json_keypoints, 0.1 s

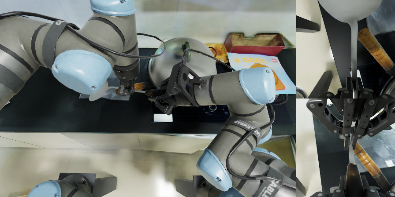R 329 -33 261, 28 70 -66, 96 -27 11, 24. L 350 48 263, 0 2 -100, 96 -27 0, 8. Camera 86 -20 727, 45 1 -90, 2 -100 0
{"right": {"points": [296.1, -117.1, 340.1, 308.3, -26.8, 259.0, 350.3, -38.8, 263.9]}, "left": {"points": [349.3, 45.8, 382.6, 363.5, 44.2, 262.6, 336.0, 51.8, 262.7]}}

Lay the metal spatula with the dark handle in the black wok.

{"right": {"points": [296.2, -117.3, 340.3, 319.7, -30.3, 260.4, 338.9, -35.7, 262.7]}, "left": {"points": [349.3, 45.7, 382.8, 381.0, 39.0, 262.7, 318.3, 56.5, 262.8]}}
